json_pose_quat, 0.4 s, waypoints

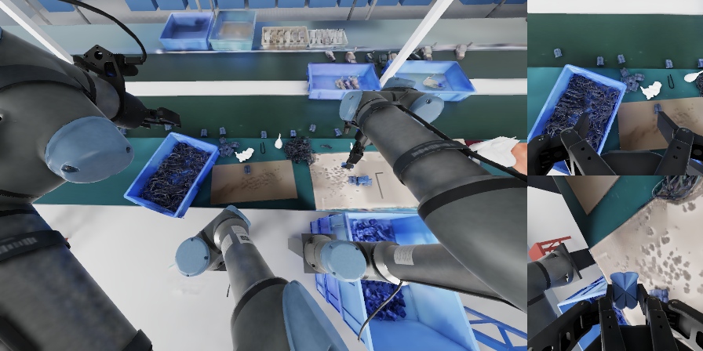R 365 -356 167, -46 15 -87, 76 -44 -48, 35. L 373 311 409, 46 1 -89, 3 -100 0, 87. Camera 71 1 759, 37 3 -93, 2 -100 -2
{"right": {"position": [0.365, -0.356, 0.167], "rotation": [0.190, -0.832, -0.494, 0.166], "gripper": 0.035}, "left": {"position": [0.373, 0.311, 0.409], "rotation": [0.001, -0.971, -0.013, -0.237], "gripper": 0.087}}

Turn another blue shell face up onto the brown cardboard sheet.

{"right": {"position": [0.374, -0.286, 0.212], "rotation": [0.399, -0.816, -0.381, 0.172], "gripper": 0.000}}
